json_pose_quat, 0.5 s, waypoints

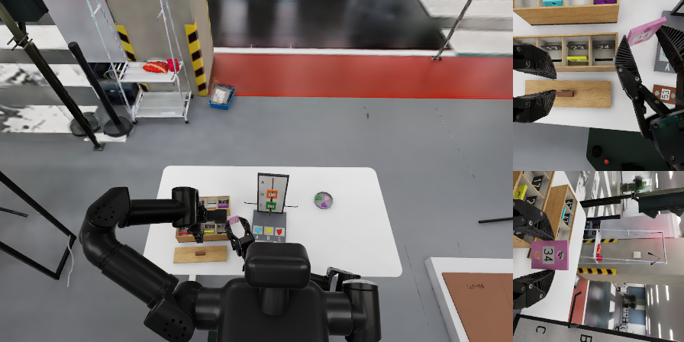R 417 156 150, 90 40 -17, 41 -91 0, 44. L 331 288 157, 0 -1 -100, -100 -9 0, 19. Camera -123 37 1324, 57 2 -82, 4 -100 0
{"right": {"position": [0.417, 0.156, 0.150], "rotation": [0.132, -0.749, -0.160, -0.629], "gripper": 0.044}, "left": {"position": [0.331, 0.288, 0.157], "rotation": [0.001, 0.738, -0.675, 0.003], "gripper": 0.019}}

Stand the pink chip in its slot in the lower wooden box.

{"right": {"gripper": 0.000}, "left": {"position": [0.417, 0.155, 0.220], "rotation": [0.003, 0.840, -0.543, 0.000], "gripper": 0.018}}
